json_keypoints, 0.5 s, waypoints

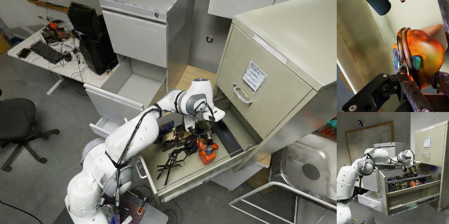R 528 -342 262, -34 -42 -84, 76 41 -51, 25. Camera 97 -348 1117, 50 28 -82, 49 -87 0
{"arm": {"points": [568.4, -290.8, 362.9, 510.5, -350.9, 273.7, 544.8, -332.4, 250.5]}}

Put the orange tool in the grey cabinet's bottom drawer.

{"arm": {"points": [541.4, -318.8, 451.1, 498.3, -377.3, 355.0, 513.9, -369.0, 345.1]}}
